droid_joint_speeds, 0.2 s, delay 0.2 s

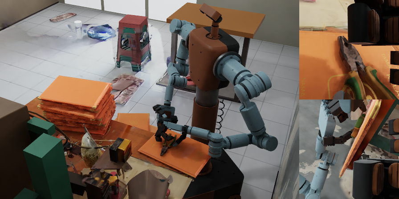R joints 110 -99 14 83 2 -64 -13, 295 66 6, 2 90 43, 6 -43 90, 55, tips -74 -69 112, -84 -133 118, -63 -148 116, -14 -82 62, 5 -92 53. L joints -67 -68 -102 116 -102 -51 -62, 369 264 38, 40 36 -84, 81 -56 15, 64, tips -73 71 110, -85 145 115, -61 157 114, -12 81 59, 8 92 53. Camera 910 1474 1221, -28 -78 -56, -94 34 0

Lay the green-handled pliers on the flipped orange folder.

[0.00, 0.00, 0.00, 0.00, 0.00, 0.00, 0.00, 0.60, 0.000, 0.000, 0.000, 0.000, 0.000, 0.000, 0.000, 0.000, 0.000, 0.000, 0.000, 0.000, 0.000, 0.000, 0.000, -0.49, 0.10, 0.01, 0.28, 0.49, -0.09, -0.95, 0.49, -0.002, -0.005, 0.004, -0.004, 0.009, 0.000, -0.004, 0.009, -0.001, 0.000, 0.000, 0.000, 0.000, 0.000, 0.000]
